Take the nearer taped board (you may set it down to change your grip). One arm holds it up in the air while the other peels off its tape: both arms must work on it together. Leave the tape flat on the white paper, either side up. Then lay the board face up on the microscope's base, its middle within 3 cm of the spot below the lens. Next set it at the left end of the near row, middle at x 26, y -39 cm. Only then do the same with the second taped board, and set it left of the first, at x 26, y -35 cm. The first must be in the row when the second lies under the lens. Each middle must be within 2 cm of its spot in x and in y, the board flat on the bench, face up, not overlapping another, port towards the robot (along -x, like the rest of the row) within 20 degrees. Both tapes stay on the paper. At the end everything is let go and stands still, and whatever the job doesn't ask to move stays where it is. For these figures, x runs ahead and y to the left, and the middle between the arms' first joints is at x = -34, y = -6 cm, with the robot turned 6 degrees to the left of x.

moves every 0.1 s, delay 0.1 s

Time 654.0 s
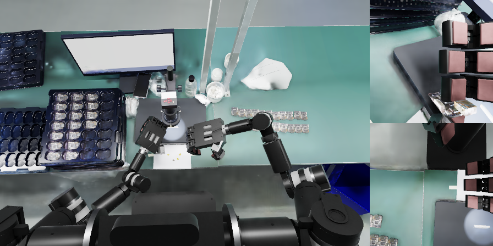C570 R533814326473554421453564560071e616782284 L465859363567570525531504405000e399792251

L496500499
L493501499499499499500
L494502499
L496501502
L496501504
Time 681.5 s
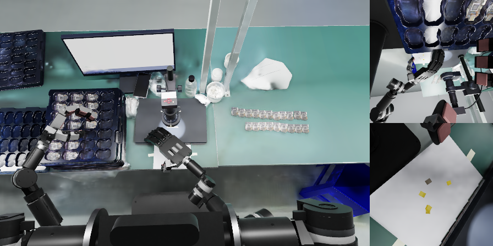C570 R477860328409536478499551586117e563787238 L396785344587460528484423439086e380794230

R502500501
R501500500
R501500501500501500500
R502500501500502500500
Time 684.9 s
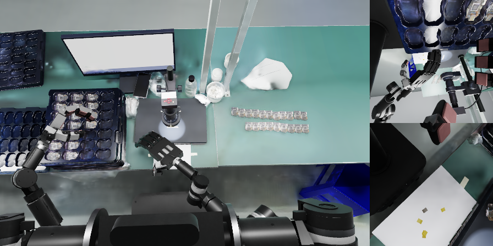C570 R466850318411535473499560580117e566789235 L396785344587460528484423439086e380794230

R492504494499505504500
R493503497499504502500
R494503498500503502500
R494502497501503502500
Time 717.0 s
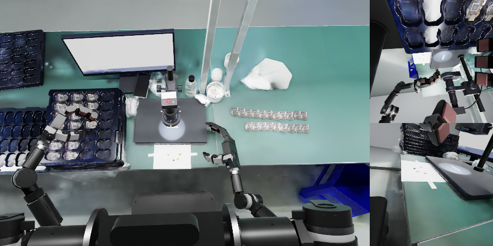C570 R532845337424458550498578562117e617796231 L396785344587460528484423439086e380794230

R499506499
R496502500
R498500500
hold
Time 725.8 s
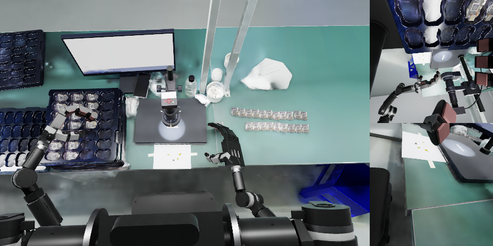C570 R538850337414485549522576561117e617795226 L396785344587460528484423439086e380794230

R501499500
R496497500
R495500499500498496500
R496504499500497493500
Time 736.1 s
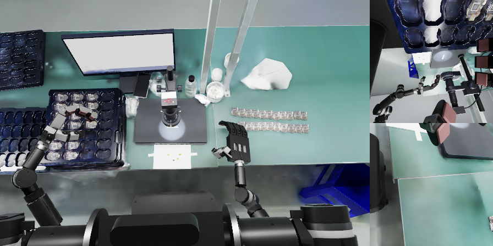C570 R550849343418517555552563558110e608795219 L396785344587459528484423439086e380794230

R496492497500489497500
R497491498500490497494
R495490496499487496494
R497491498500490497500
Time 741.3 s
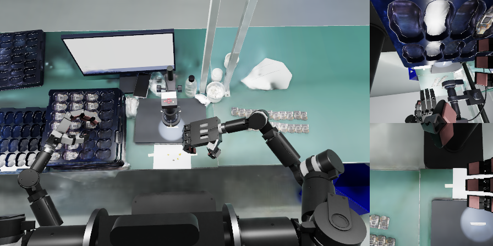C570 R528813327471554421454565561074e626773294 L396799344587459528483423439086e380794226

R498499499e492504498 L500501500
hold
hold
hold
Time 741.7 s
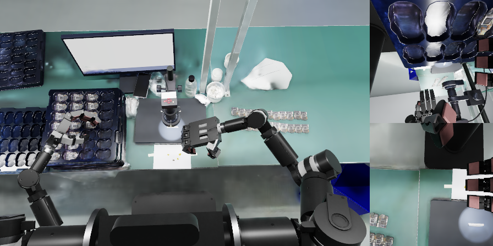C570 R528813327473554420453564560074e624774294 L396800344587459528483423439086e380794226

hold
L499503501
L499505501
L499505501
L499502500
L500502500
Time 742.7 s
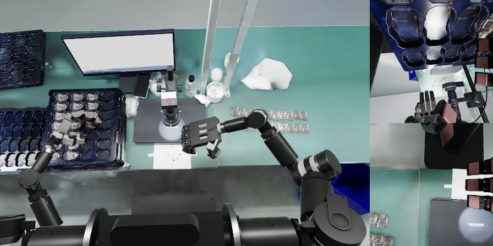C570 R528813327473554420453564560074e624774294 L396803344587459528483423439086e379794226

L499502500
L499502500
L499502500
hold
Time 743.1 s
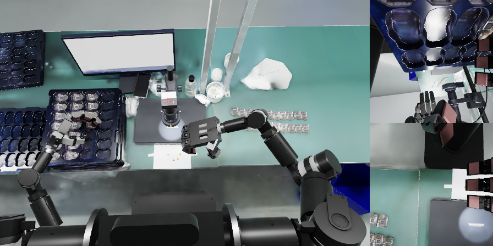C570 R528813327473554420453564560074e624774294 L395803344587459528483423439086e379794226

L499501500
L498501500
L497501500
L497500500
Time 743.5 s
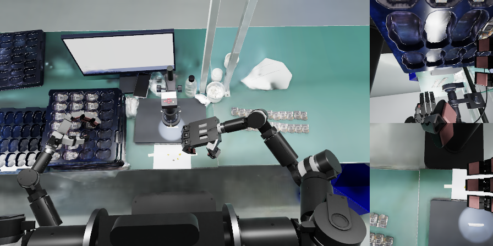C570 R528813327473554420453564560074e624774294 L395804344587459528483423439086e379794226

L498500500
L498500500
L497500500
L497500500
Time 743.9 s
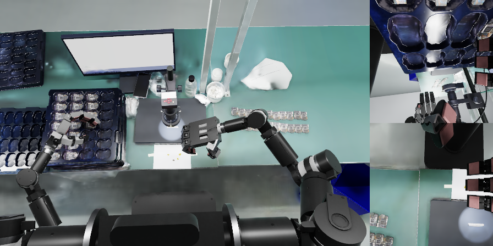C570 R528813327473554420453564560074e624774294 L394804344587459528483423439086e378794226

L497500500
hold
hold
hold
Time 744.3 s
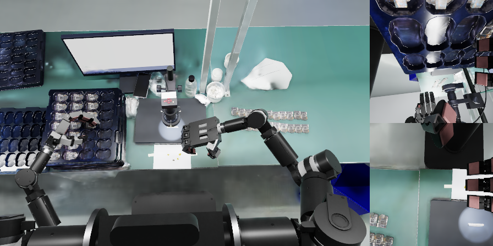C570 R528813327473554420453564560074e624774294 L393804344587459528483423439086e378794226

hold
L502499501
L505498501
L506498501
L505499501
L504499501
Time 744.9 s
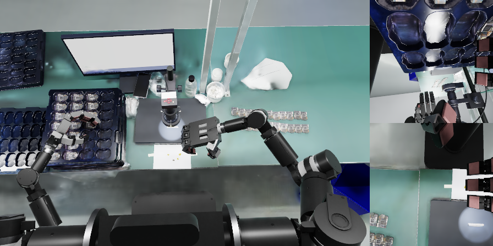C570 R528813327473554420453564560074e624774294 L395803344587459528484423439086e379794226

L504500501
L503501501
L502502500
L501502500
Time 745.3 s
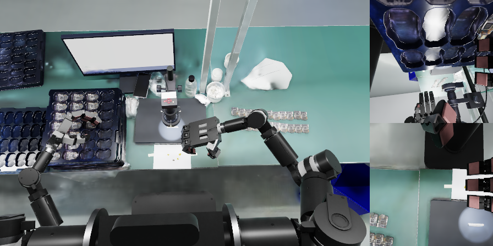C570 R528813327473554420453564560074e624774294 L396803345587459528484423439086e380794226

L500502500
L499503500
L499503500
hold
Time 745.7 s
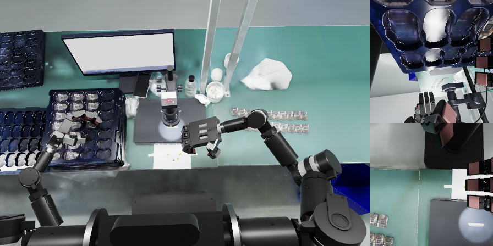C570 R528813327473554420453564560074e624774294 L396804345587459528483423439086e380794226

L499501500
L498501500
L498501500
L497500500
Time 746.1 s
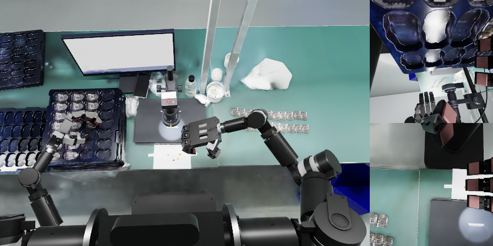C570 R528813327473554420453564560074e624774294 L396805345587459528483423439086e379794226

L497500500
L497500500
L497500500
L497501500
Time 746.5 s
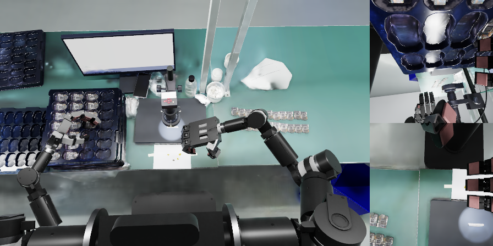C570 R528813327473554420453564560074e624774294 L394805345587459528483423439086e378794226

L498501500
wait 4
L499499500
L499497500
L500496500
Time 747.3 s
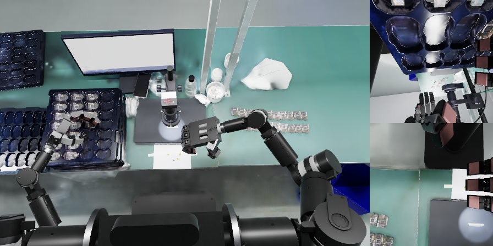C570 R528813327473554420453564560074e624774294 L394804345587459528483423439086e378794226

L500496500
L501497501
L502499501
L503500501
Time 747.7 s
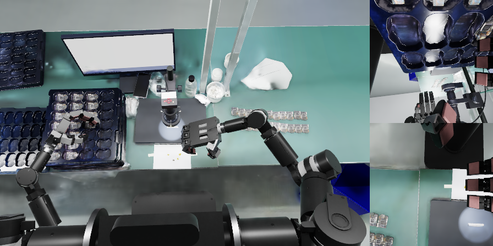C570 R528813327473554420453564560074e624774294 L394803345587459528484423439086e378794227

L503500500
L502499500
L502499501
L502500501
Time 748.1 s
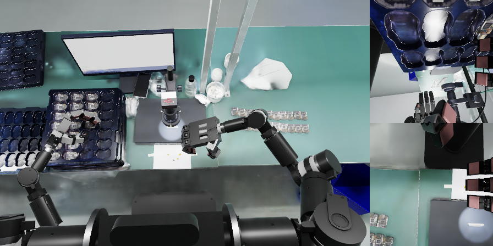C570 R528813327473554420453564560074e624774294 L395803345587459528484423439086e379794227

L502500501
L502500501
L502501500
L502501500
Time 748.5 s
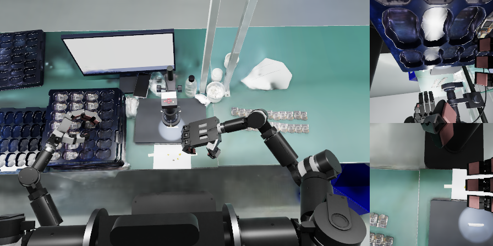C570 R528813327473554420453564560074e624774294 L396803346587459528484423439086e379794227

L503500501
L502500501
hold
hold
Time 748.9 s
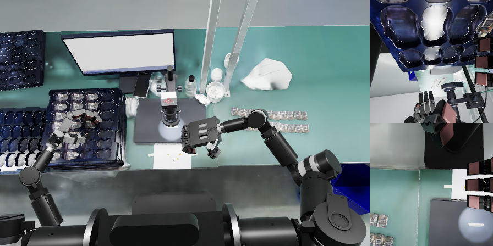C570 R528813327473554420453564560074e624774294 L396803346587459528484423439086e380794227

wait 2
L500501501
L499502501
L499502501
L499502502
L499502502
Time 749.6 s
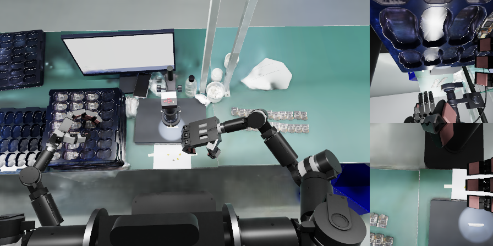C570 R528813327473554420453564560074e624774294 L396804346587459528483423439086e380794228

L499502501
L499502500
L499502500
L498502500
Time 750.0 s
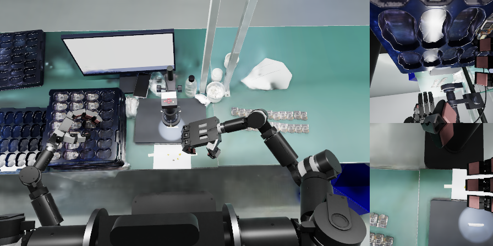C570 R528813327473554420453564560074e624774294 L396804347587459528483423439086e379794228

L499502500
L499502501
L499502500
L498501500
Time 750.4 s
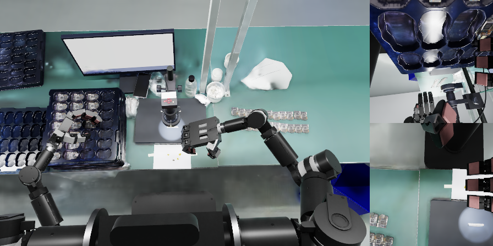C570 R528813327473554420453564560074e624774294 L396805347587459528483423439086e379794228

L497501500
L497501500
L497501500
L498501500
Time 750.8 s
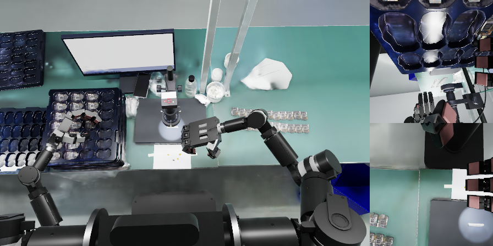C570 R528813327473554420453564560074e624774294 L395805347586458528483423439086e379794228

hold
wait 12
L500500500
hold
L499500500
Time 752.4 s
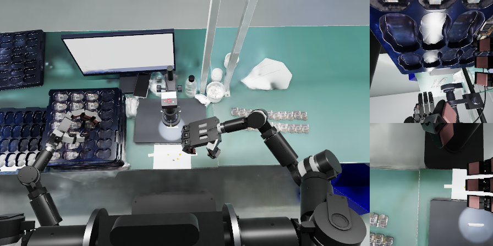C570 R528813327473554420453564560074e624774294 L395805347587459528483423439086e378794228

L498500500
L498500500
hold
L498500501
L497500501
L497500500
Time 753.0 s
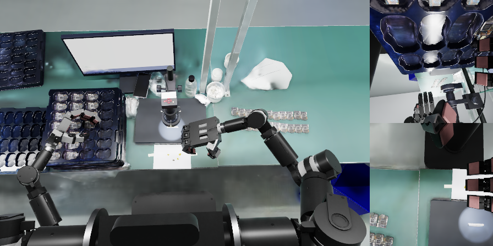C570 R528813327473554420453564560074e624774294 L394804347587459528483423439086e378794228

L497501500
hold
hold
hold
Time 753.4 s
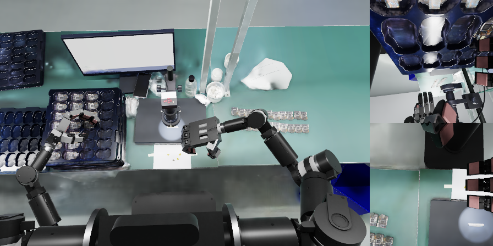C570 R528813327473554420453564560074e624774294 L393804347587459528483423439086e377794228

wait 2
L498500500
L497500500
L497501500
L499499500
L501497500
L502493500
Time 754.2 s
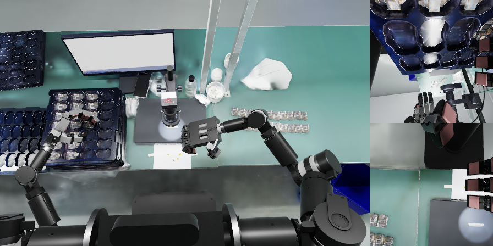C570 R528813327473554420453564560074e624774294 L392804347587459528483423439086e377794228

L503489500
L502488500
L500487500
L499486500
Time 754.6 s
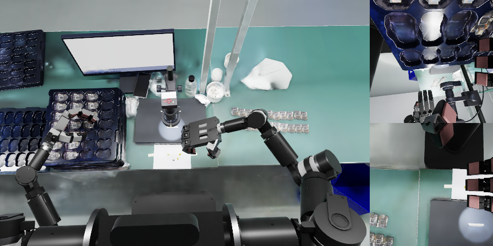C570 R528813327473554420453564560074e624774294 L393800347587459528483423439086e377794229

L499486501
L499486501
L499487500
L496495502504503505506
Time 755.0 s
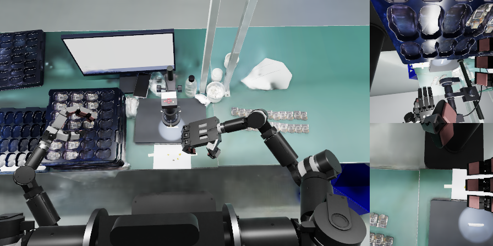C570 R528813327473554420453564560074e624774294 L393794347587459528483423439086e376794230

L493502504509507510506
L491503505510509510500e469498509
L490503505510509510500e469496511
L490503504511508511500
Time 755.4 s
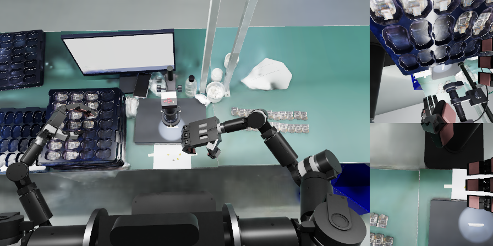C570 R528813327473554420453564560074e624774294 L390795348594470514487429431092e367793233

L491503504510508510500
L491503505510509510505
L491502505510509510505
L491502505510508510500
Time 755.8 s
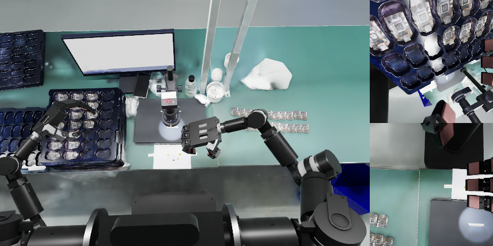C570 R528813327473554420453564560074e624774294 L386796349599486497489438422096e358791239

L491503505511508511500
L491503505511509511500
L491503505510509510500
L491502505510509510506
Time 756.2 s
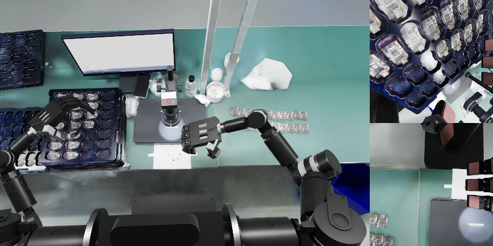C570 R528813327473554420453564560074e624774294 L382798351598505483488450415096e352789245

L491502505510508510506
L491503505510508511500
L492503505510508511500e485491512
L491503505510509510500e485491512
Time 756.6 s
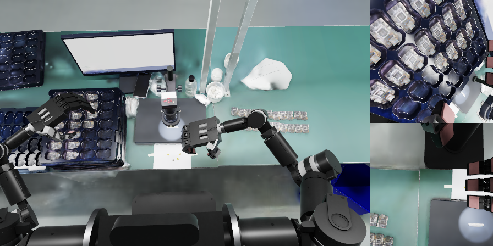C570 R528813327473554420453564560074e624774294 L378800353593525473484461409102e347785252

L491504504510509510500
L491503505510508511506
L492503504510508511506
L491503504511509511500
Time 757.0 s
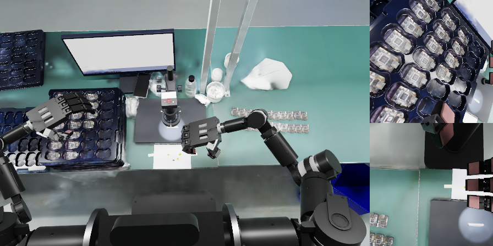C570 R528813327473554420453564560074e624774294 L374802355583545466478472407107e342782257

L491503504510509511500
L491503505510508510500
L491503505510509510500
L492503504510509511505
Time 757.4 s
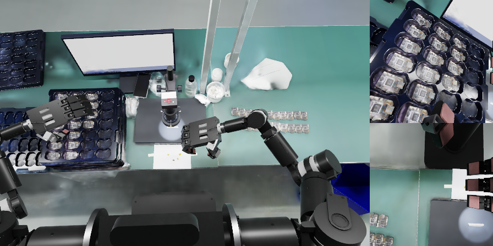C570 R528813327473554420453564560074e624774294 L370804356568564465469482407107e339779261

L492503505510508511505
L491504504510508511500
L491504504510509511500
L492504504510509511500
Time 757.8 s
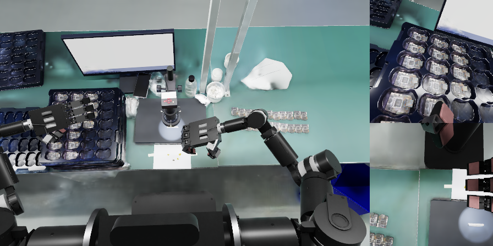C570 R528813327473554420453564560074e624774294 L367806358551580468459490410112e336776264

L491504504510508511500
L495502502506504506500e493497499
L496502502505504505505
L493504503507507508505
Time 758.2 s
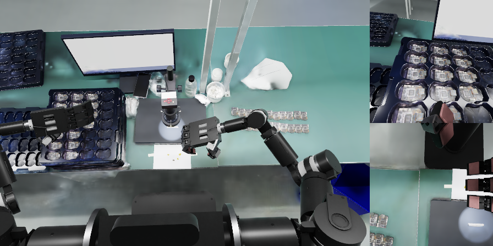C570 R528813327473554420453564560074e624774294 L364807360537589474451495413114e334775265

L495502502506505506500
L498504501502502503500
L499506500
L500506500
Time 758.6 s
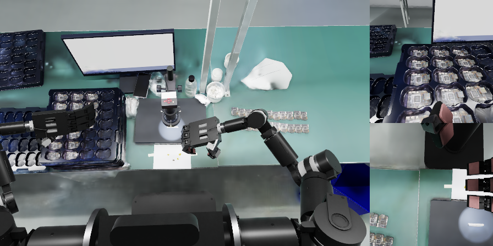C570 R528813327473554420453564560074e624774294 L362809360528593478446496416117e333774266

L500506500
L500505500
L500504500
L501504499
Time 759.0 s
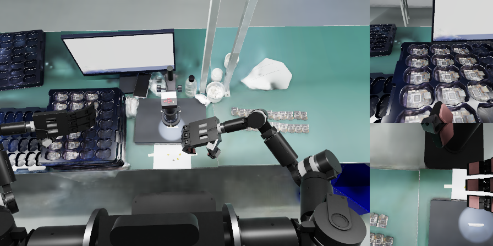C570 R528813327473554420453564560074e624774294 L362811360528593478446496416117e333774266

L501504499
L500504500
L500504500
L500503500
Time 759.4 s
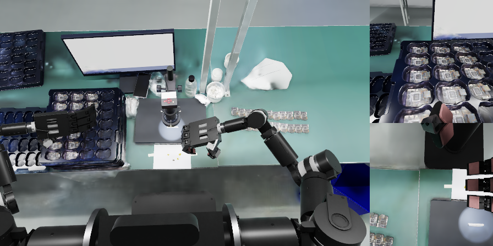C570 R528813327473554420453564560074e624774294 L362813360528593478446496416117e334775265

L500503500
L500502500
L500502500
L501503500
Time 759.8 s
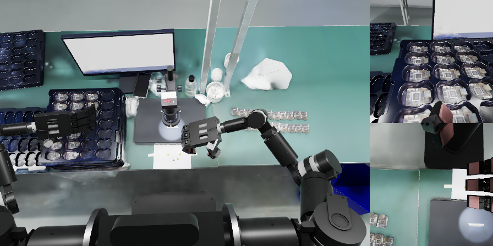C570 R528813327473554420453564560074e624774294 L362814360528593478446496416117e334775265

L501503500
L500502499
L500502499
L500503500
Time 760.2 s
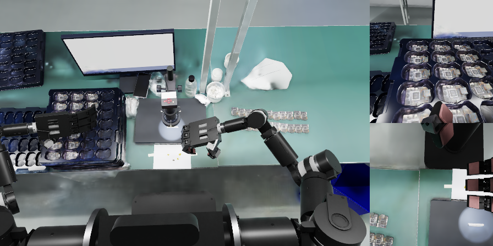C570 R528813327473554420453564560074e624774294 L362815360528593478446496416117e334775265

L500503500
L500502500
hold
hold
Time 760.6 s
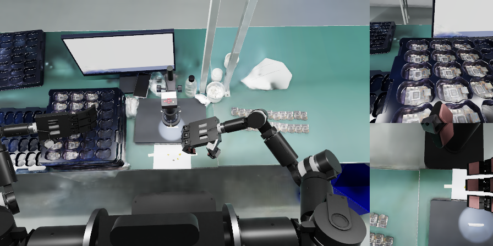C570 R528813327473554420453564560074e624774294 L362816360528593478446496416117e334775265

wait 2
L500502501
L500504502
L499504502
L499504501
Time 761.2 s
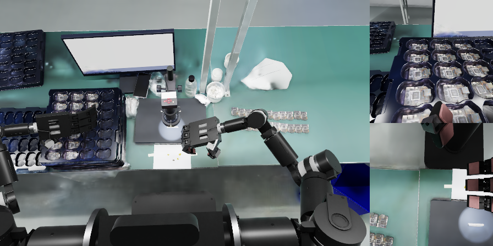C570 R528813327473554420453564560074e624774294 L362817361528593478446496416117e334775266

L499504501
L500503501
L500503500
L500503499
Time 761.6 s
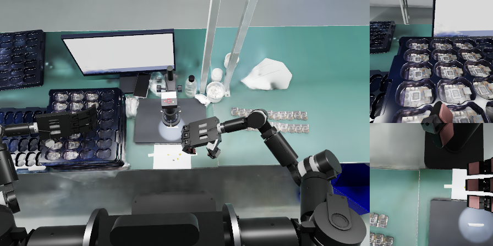C570 R528813327473554420453564560074e624774294 L362818361528593478446497416117e335775266

L500503499
L500503499
L500504499
L499504499
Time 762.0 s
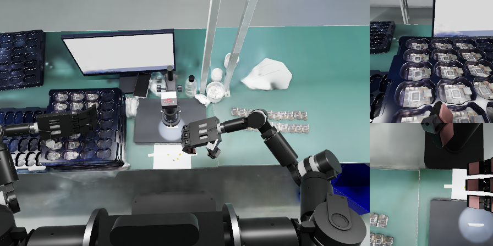C570 R528813327473554420453564560074e624774294 L362818362529593478446497416117e335775266

L499504499
L500504499
L500503499
L500503499
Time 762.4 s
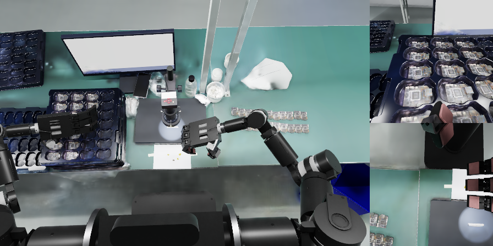C570 R528813327473554420453564560074e624774294 L362820361528593478446497416117e335775266

L500503499
L500503500
L500502500
L500502499
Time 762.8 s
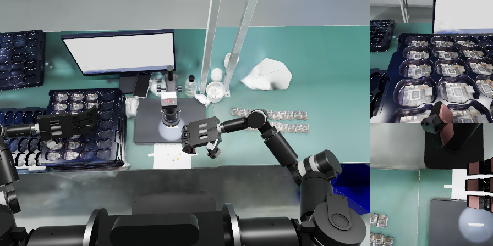C570 R528813327473554420453564560074e624774294 L362821361528593478446497416117e335775266

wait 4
L499496500
L499491500
L498488500
L498487500
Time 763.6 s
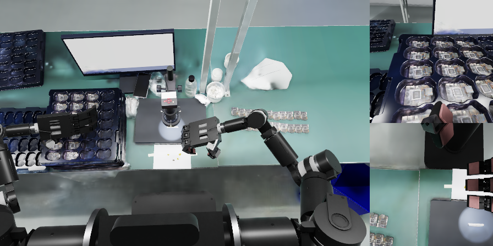C570 R528813327473554420453564560074e624774294 L361819361528593477446496416117e335775266

L497491499501500500491
L497494497501500500491
L498497497
hold
